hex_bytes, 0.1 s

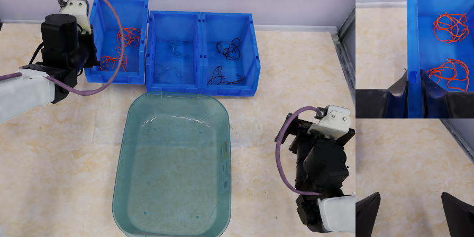R 337 633 343, 30 15 94, 95 -4 -30, 86. L -212 597 545, 4 41 91, 100 -2 -4, 11. Camera 725, 3 87 49, 100 -3 0

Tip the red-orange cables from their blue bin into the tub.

80080080080080080000080D80680180180D803FFF
